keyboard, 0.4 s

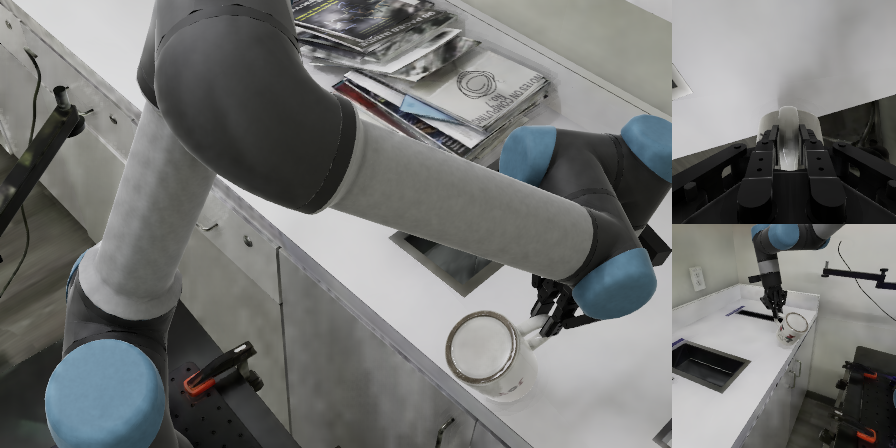R 272 876 626, -25 96 -10, 40 1 -91, 17. Camera 1020, 0 74 67, 100 0 0

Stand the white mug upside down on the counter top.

> d35 f25 w15 k7 j16 x17
